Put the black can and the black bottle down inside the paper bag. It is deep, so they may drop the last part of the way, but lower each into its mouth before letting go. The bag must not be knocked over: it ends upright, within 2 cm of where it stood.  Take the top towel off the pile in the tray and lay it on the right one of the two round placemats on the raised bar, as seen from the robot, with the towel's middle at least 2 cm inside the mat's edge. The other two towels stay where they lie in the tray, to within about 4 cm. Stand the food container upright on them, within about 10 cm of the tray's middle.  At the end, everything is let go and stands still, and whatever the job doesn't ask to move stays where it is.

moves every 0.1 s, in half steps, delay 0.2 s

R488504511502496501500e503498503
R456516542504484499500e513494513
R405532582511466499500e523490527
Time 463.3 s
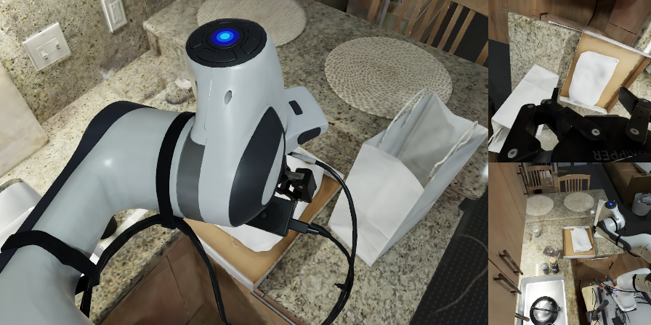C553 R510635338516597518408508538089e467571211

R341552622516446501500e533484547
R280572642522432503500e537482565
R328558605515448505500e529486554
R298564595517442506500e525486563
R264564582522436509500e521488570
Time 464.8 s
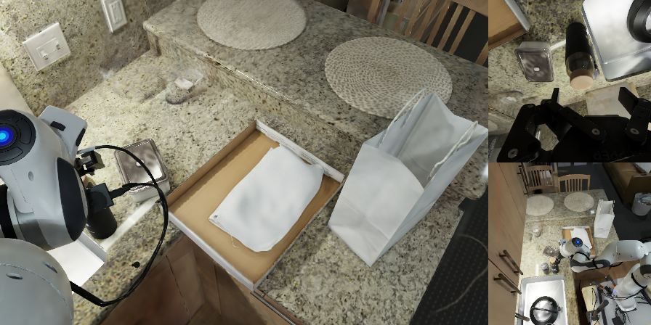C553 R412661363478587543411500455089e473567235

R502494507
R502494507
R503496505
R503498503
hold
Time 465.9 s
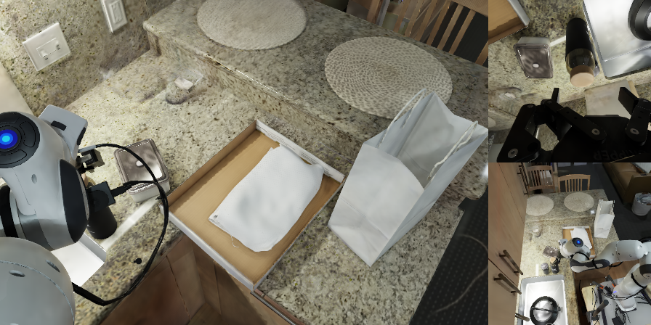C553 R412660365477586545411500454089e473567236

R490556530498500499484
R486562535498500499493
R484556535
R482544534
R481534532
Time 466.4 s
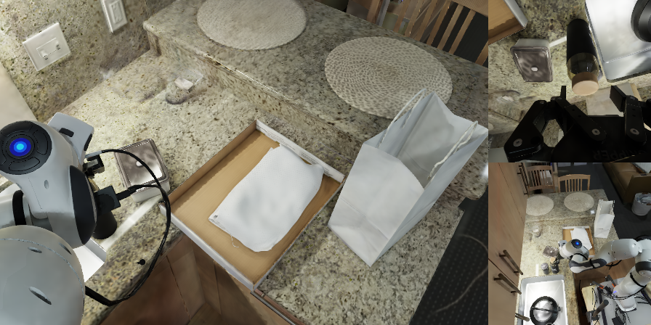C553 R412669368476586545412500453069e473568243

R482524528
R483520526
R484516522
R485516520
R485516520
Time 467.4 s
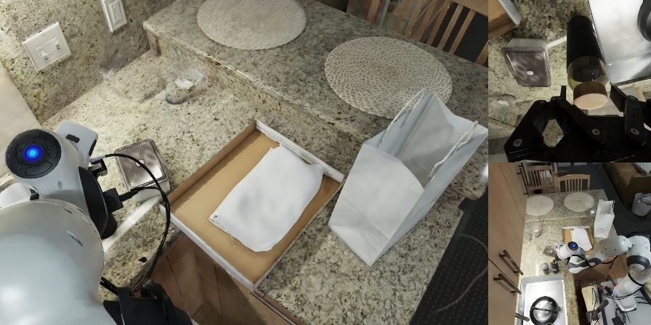C553 R410677372476586544412500453069e472570253

R494498511
R494500511
R495502509
R496502505500500500460
R499502502500500500460
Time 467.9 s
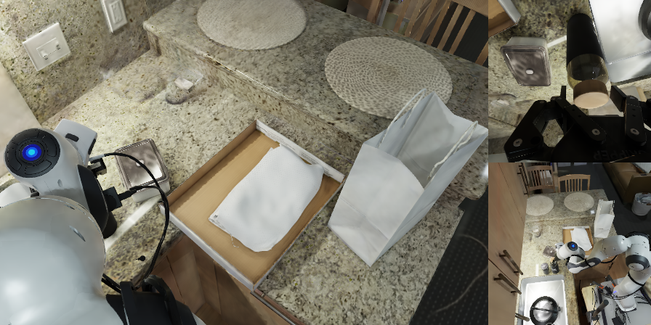C553 R409677373476586545412500453069e472571254

R500500500500500500460
R501500498500500500460
R501500498500500500460
R501500498500500500460
R501500498500500500460
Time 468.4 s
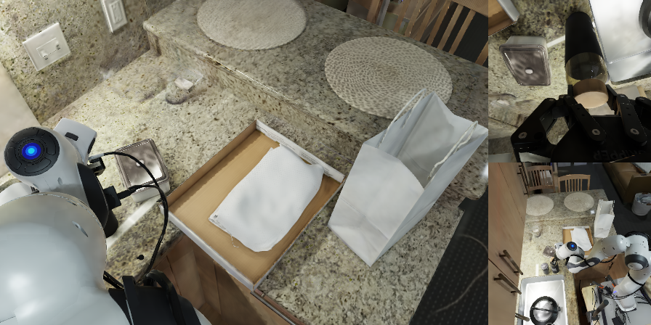C553 R408677374476586545411500454051e472571255

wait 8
R505460491
R508420484
R516376470
R520338458
R517362461
R521360448503500499490
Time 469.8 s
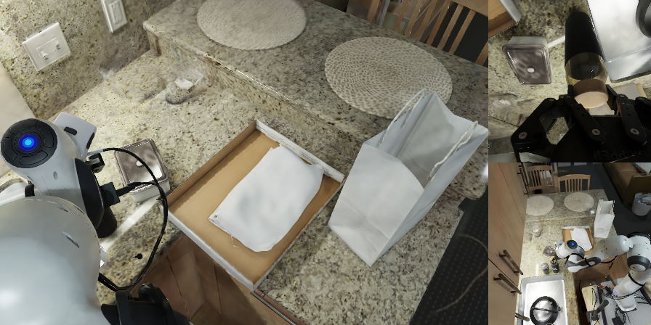C553 R410671373476587544411499455050e472570250

R525364439
R533358425
R538348416502500501490
R527380431
R528382423503500503490
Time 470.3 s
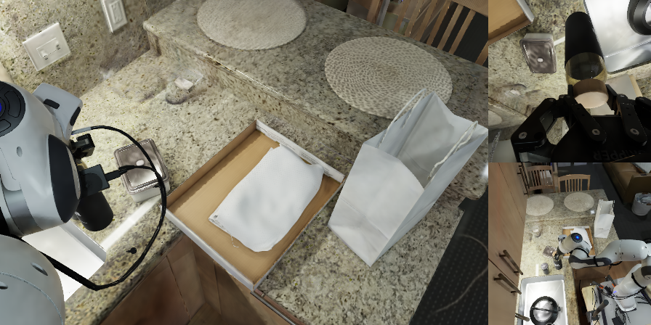C553 R414649365479587545410500456050e473567231

R530384417
R537374407501500504490
R540360399501502504490
R526388420
R509422446502498507490
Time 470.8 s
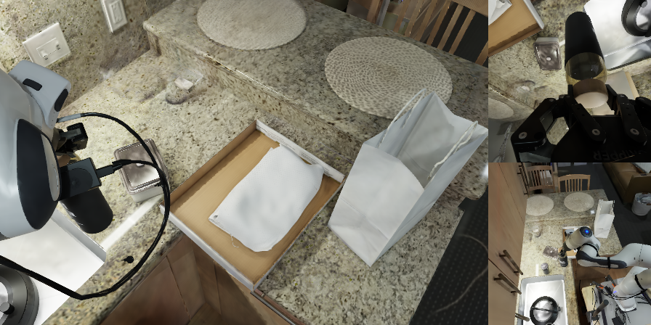C553 R421629353482587545409502459050e475569213

R495458471502496507490
R490480486499496508490
R488488492499494508490
R488486492499494508490
R489484494500494506490
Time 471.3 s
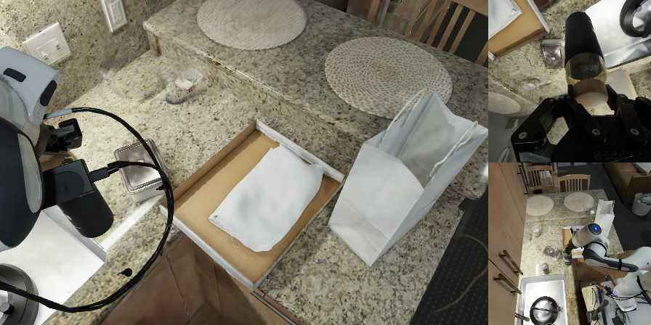C553 R425619346483587547408503461050e477572203

R493486496
R497488497
R499490497
R501492498
R501496498
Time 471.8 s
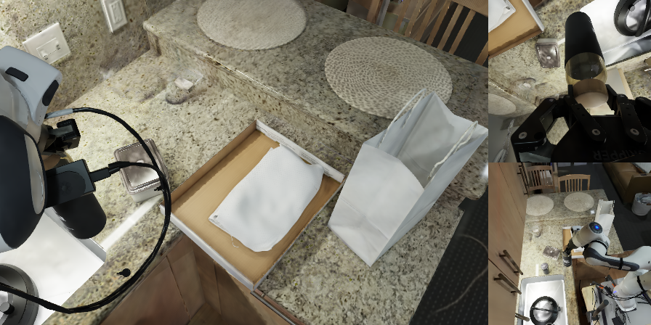C553 R423618345479586546409500459050e478572203

hold
hold
hold
hold
R509494511500504500490e496498507
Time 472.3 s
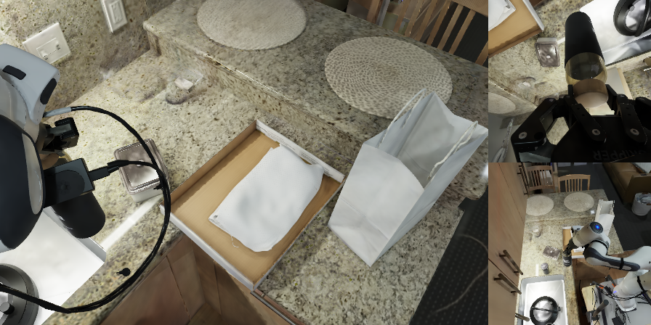C553 R423617345479586546409500458050e478572203

R537478535499512502490e491492520
R581452573499526502490e486486544
R639428614497542503490e482478574
R701408649497560503490e482472606
R661432623496548501490e489474596
R703428631496558501490e496474614
R755422627493570502490e508478629
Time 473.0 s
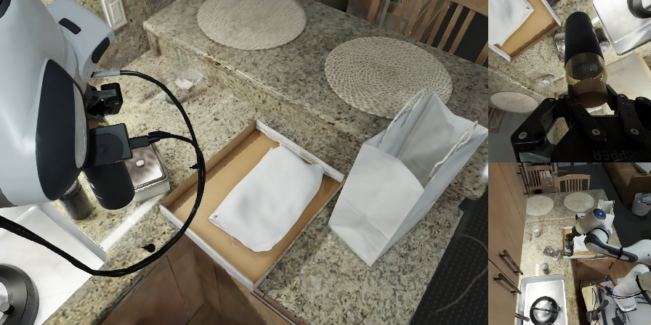C553 R444606357485585550403497476050e476571208

R705438600496558501490e507484606
R766430593496568499490e522486619
R818428572494580498490e536492628
R749446551495564496490e531496605
R789444531495572496490e543500611
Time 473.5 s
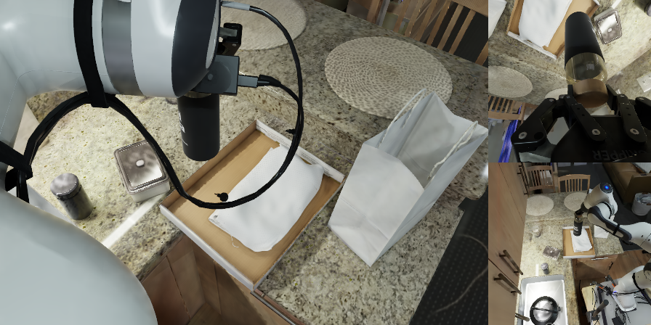C553 R488592373502586551401495512050e477567224

R807448503496578494490e555506609
R732460499497562495490e545508587
R745462478498564493490e552512585
R730466462498564493490e555514577
R716468454496562492490e554516571
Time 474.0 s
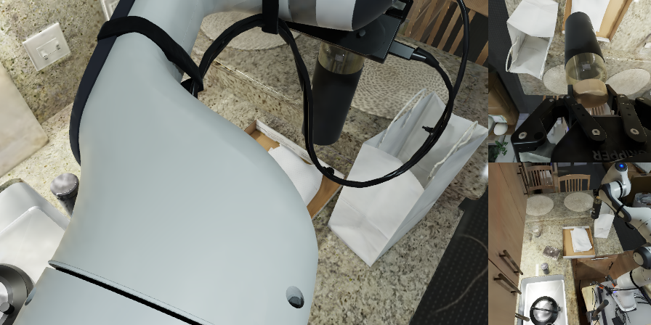C553 R541582372523587544415496552050e484567239

R666476462498548493490e548514560
R599488487497530495490e531512546
R544496508499518496490
R515500518499512497490
R509502518497510495490
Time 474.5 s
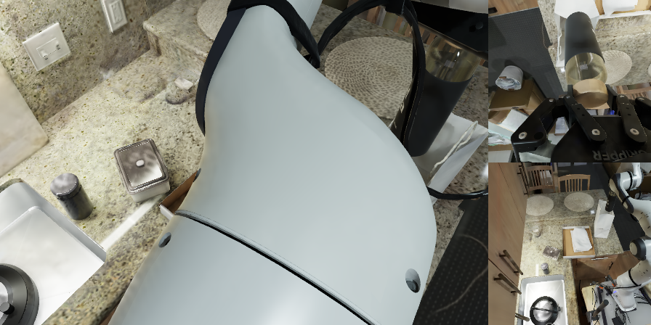C553 R573577363535587535432498573050e491569246

R508504515497508495490
R508506515497508495490
R506506513499506497490
R505504510
R505500504
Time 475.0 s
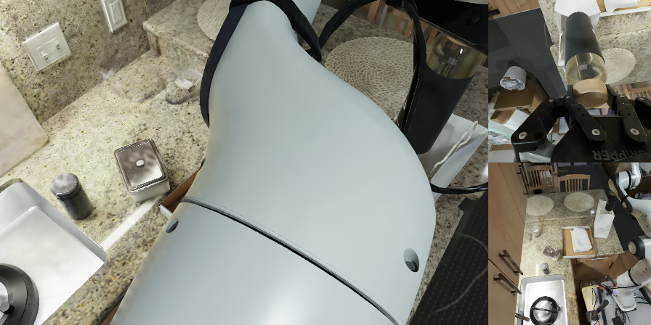C553 R574577364537586534434499575050e492569248

hold
hold
hold
hold
hold
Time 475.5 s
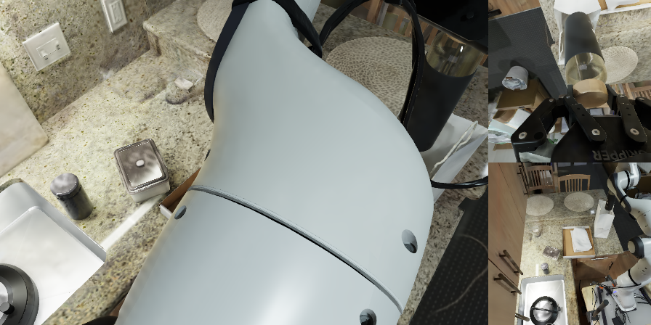C553 R574577365538586533435500576050e492570250

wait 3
R520514515
R542528533
R555536544
R556558548
R548572545
R535584539
R521564526
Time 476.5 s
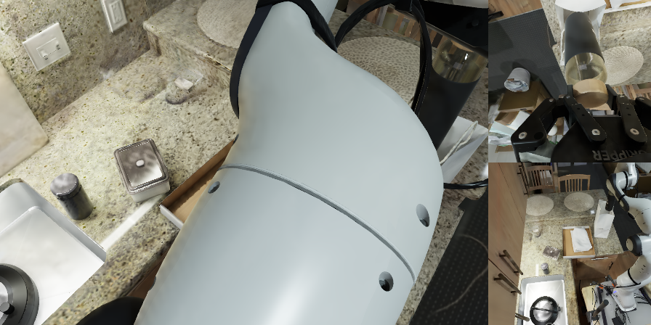C553 R580583368538587531436501577050e495571253

R511568512
R503574503
R500588500
R496572494
R493576489
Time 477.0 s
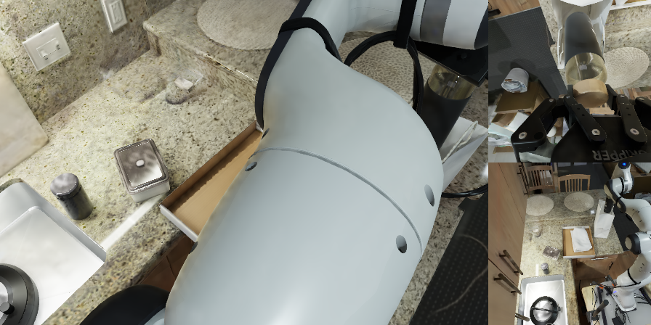C553 R584597373538587531435501576050e496572255

R492578487
R490588484
R491570482
R493574483
R493576483
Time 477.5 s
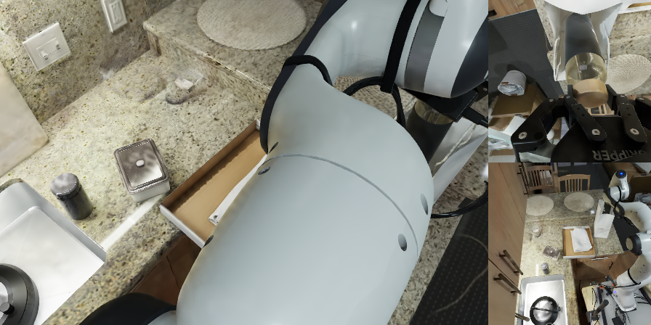C553 R584613374537587531435501576050e495571254

R495586484
R495568484
R495572484
R497568484
R497566484
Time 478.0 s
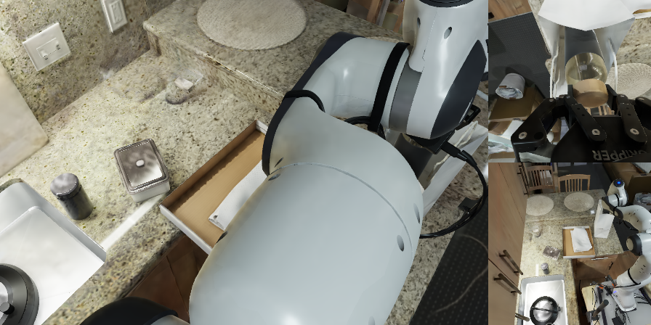C553 R584628374537587532434501576050e495571253

R498562487
R498544487
R501536490
R503530492
R503528492
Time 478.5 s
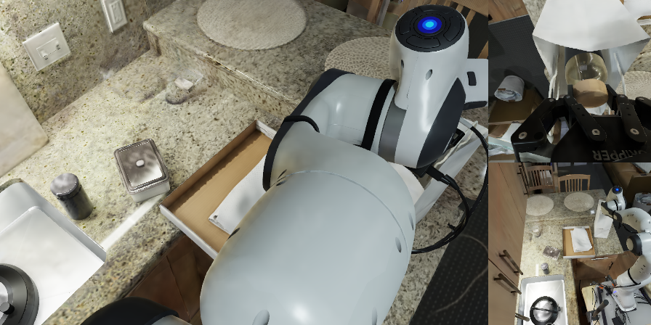C553 R583639373537587532434500575050e495571253

R504526495
R504524495
R506522496
R506522496
R508522496
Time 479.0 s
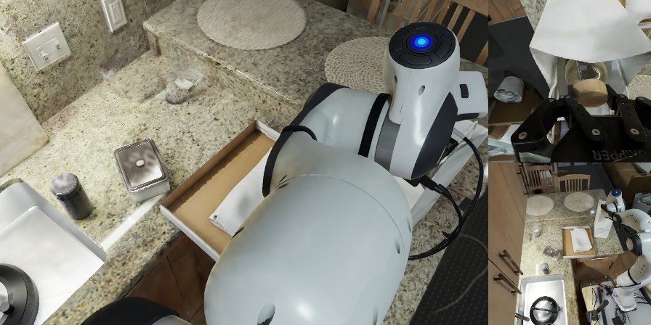C553 R583644372537587532434500575050e495571253

R507516498
R507510498
R507504498
R507502498
R505502497
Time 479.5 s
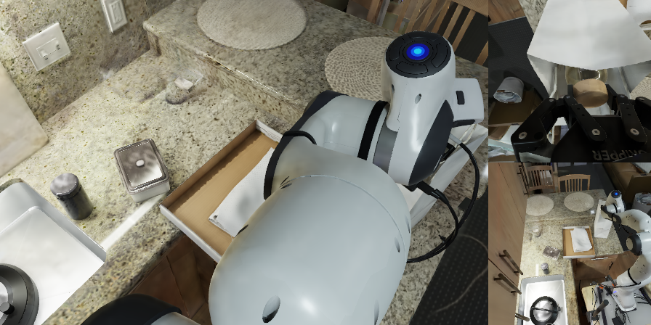C553 R583647372537587532434500575050e495571253

R506502496
R501502496
hold
hold
R497498497
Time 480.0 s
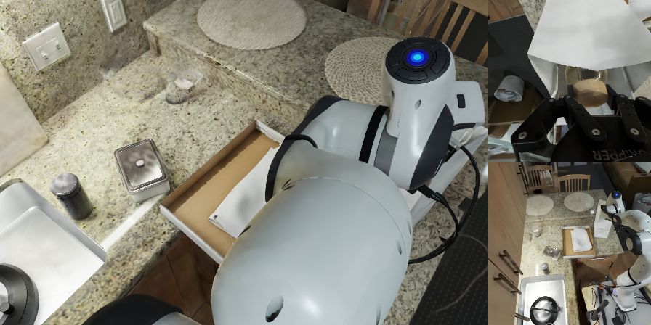C553 R584647372538586533435500576050e495571253

R497496497
R497496497
R497496497
R497498497
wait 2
R498500499500500500515
R500500500500500500515
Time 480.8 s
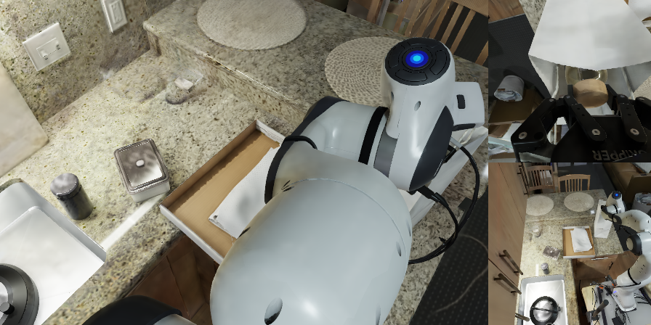C553 R583647372538586533435500576050e495571253

R500500500500500500515
R500502500498500499510
R500508500
R500514500
R499514502
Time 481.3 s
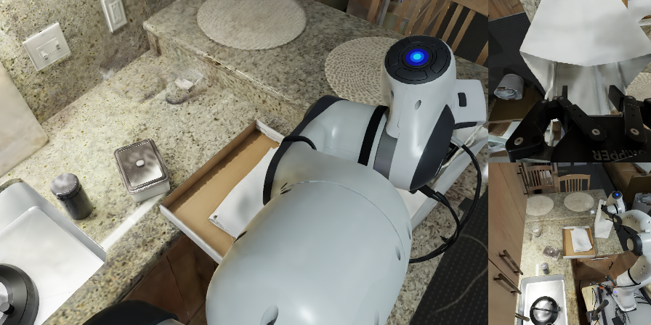C553 R583645372539586534435500576065e495571252

R499512502
R499510502
R501508504
R501504504
R485468493
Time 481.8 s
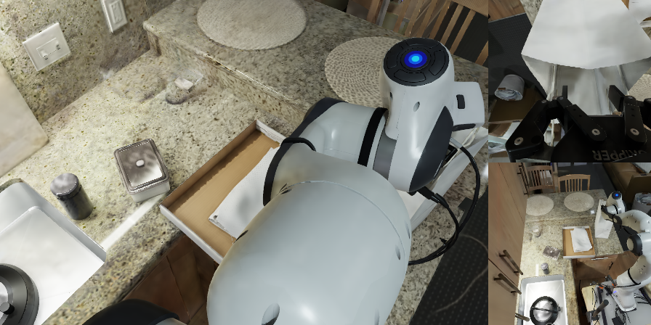C553 R583646372539586533435500576065e495571252

R473432480
R453394470500500500524
R438368458502500501524
R425360454502500501521
R417362451502500501511
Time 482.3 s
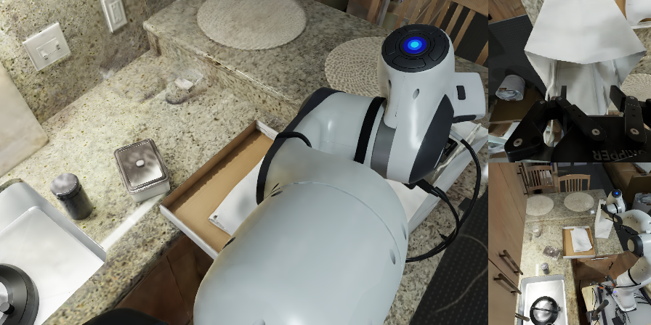C553 R580640371538586532435501576073e493570249

R415370453
R416376455
R441414468
R466450480
R487482489
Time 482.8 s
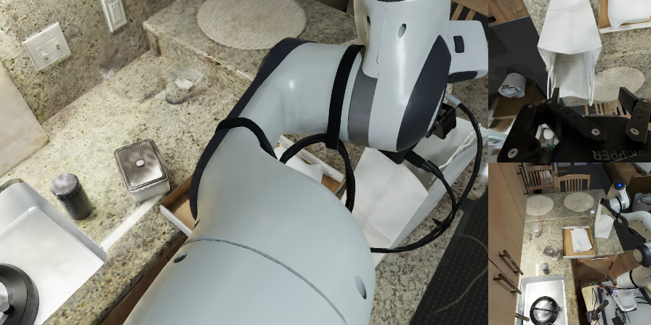C553 R566615364538586533435500576089e485567237

R499500496
R501502498
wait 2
R484508516496494501500e503500509
R436530561491478501500e510502533
R356562623482456503500e517506569
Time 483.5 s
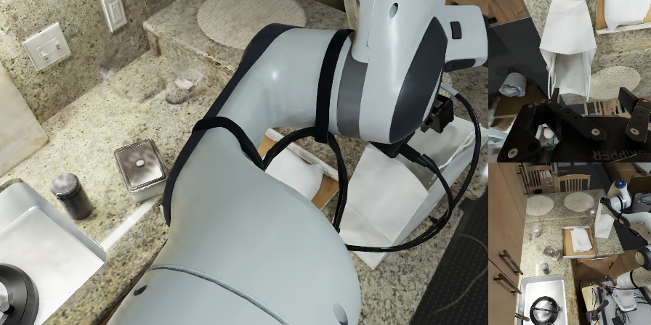C553 R563611362538586533435500576089e483567235

R260598684472430503500e520514612
R302580653476442503500e517514601
R240606667471428505500e510526630
R331570610480446504500e508522595
R240602618473426506500e489536621
